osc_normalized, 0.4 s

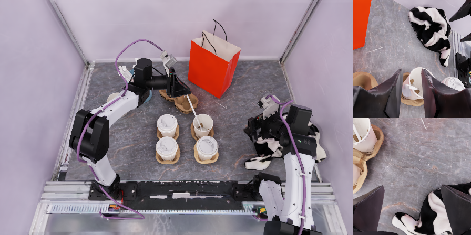R 220 -274 202, 71 41 -57, 51 -86 1, 85. L 363 -14 244, 15 -98 -13, -88 -19 44, 26. Camera -172 4 953, 49 3 -87, 1 -100 -3

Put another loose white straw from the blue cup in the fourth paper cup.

[0.000, 0.000, 0.000, 0.000, 0.000, 0.000, -1.00, -0.001, -0.003, 0.040, 0.000, 0.000, 0.000, 0.39]
